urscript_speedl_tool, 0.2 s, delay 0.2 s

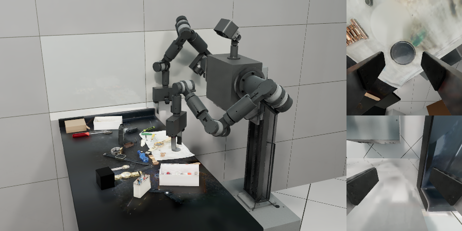R -54 772 2200, -3 100 -1, -93 -3 -36, 86. L 17 780 1704, 0 100 0, 43 0 90, 58. Camera 811, 0 34 94, 100 0 0

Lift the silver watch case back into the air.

speedl(in_tool([0.000, 0.000, 0.000, 0.00, 0.00, 0.00]), a=5) # right
rq_move(0) # right
speedl(in_tool([-0.001, 0.000, 0.011, 0.00, 0.00, 0.00]), a=5) # left
rq_move(83) # left
